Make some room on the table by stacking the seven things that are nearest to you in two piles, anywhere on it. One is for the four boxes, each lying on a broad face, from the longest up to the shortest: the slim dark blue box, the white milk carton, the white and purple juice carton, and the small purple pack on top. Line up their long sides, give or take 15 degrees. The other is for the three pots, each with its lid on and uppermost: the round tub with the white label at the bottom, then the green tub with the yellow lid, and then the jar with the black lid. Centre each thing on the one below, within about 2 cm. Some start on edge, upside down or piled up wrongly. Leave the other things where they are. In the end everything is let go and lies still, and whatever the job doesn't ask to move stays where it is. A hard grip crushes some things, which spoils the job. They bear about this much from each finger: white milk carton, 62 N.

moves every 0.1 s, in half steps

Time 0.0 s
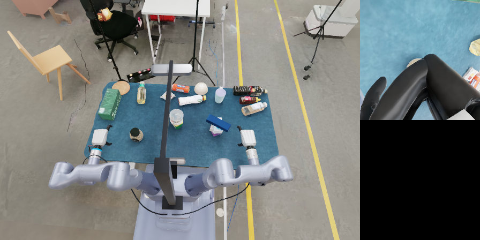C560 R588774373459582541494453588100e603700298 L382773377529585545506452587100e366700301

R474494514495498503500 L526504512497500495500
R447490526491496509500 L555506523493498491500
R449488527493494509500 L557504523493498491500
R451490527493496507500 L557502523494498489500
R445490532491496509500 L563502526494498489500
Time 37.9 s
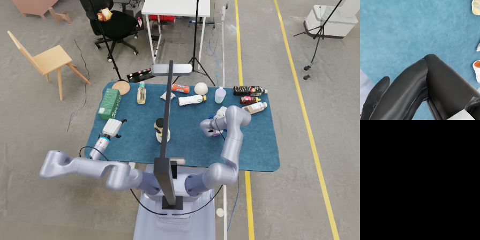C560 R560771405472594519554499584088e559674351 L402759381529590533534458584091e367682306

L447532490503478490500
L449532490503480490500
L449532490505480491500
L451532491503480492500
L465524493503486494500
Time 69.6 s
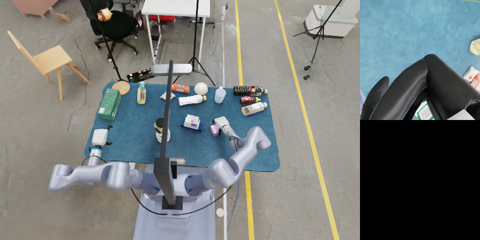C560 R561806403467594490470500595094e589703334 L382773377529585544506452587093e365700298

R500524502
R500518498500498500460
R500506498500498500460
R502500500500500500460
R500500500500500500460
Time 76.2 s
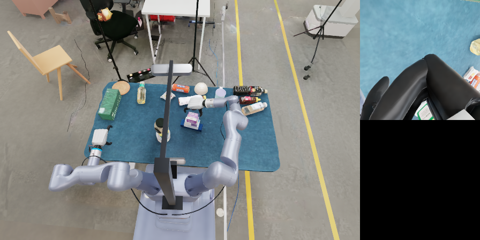C560 R518768414489594468405499530094e563689353 L382773377529585544506452587093e365700298

R553482470507522507500
R563504459503526507500
R556502464505526509500
R550502467505524509500
R545506468503522507500
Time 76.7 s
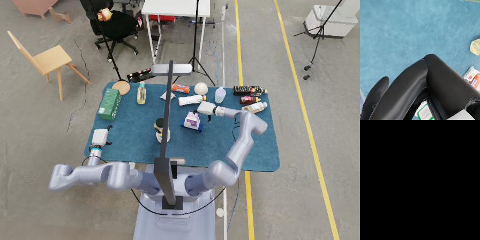C560 R532768406478595478413491548094e577679342 L382773377529585544506452587093e365700298

R529502480503516507500
R525502484501514506500
R522500485503512505500
R520502487504512503500
R516502488501510504500
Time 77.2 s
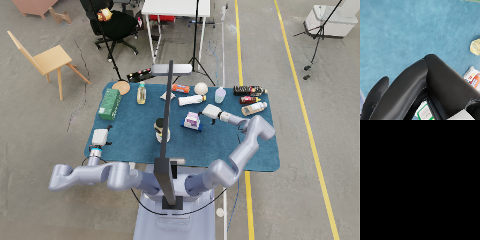C560 R538769402473595484419487558094e584678336 L382773377529585544506452587093e365700298

R514500490501508504500
R511500492502506502500
R509498493502506502500
R511500494502506502500
R509500493502506502500
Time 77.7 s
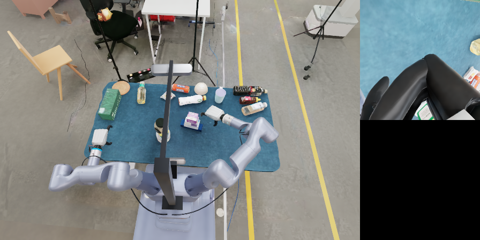C560 R542769400470595487423484562094e586679334 L382773377529585544506452587093e365700298

R503498496
hold
hold
hold
hold
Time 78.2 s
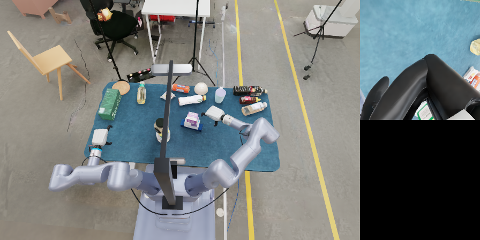C560 R542769400470594488424484563094e587678333 L382773377529585544506452587093e365700298

hold
hold
hold
hold
hold
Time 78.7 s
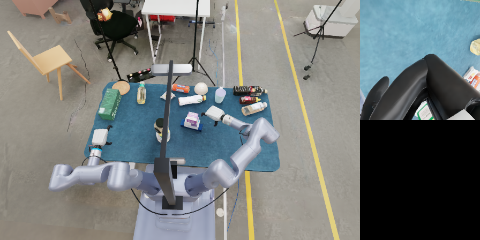C560 R542769400470594488424484563094e587678333 L382773377529585544506452587093e365700298

hold
hold
hold
hold
hold
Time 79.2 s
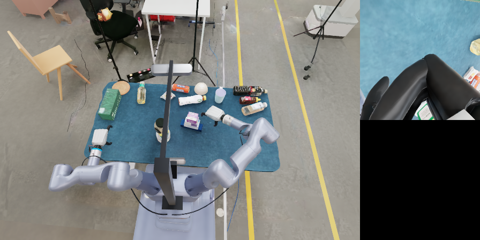C560 R542769400470594488424484563094e587678333 L382773377529585544506452587093e365700298

done
